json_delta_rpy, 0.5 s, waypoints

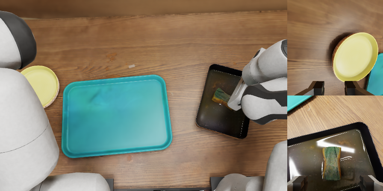R 348 -269 127, 8 13 -99, 84 -54 0, 69. L 405 617 138, -16 -40 -90, 17 -91 37, 27. Camera 29 37 905, 36 2 -93, -1 -100 -3

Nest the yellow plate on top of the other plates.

{"right": {"position": {"x": 1.7, "y": -0.8, "z": 0.8}, "rotation": {"roll": 0.1, "pitch": -0.2, "yaw": -0.1}, "grip": 0.88}, "left": {"position": {"x": -0.9, "y": -0.3, "z": 0.8}, "rotation": {"roll": 0.3, "pitch": -0.1, "yaw": 0.8}, "grip": 0.37}}
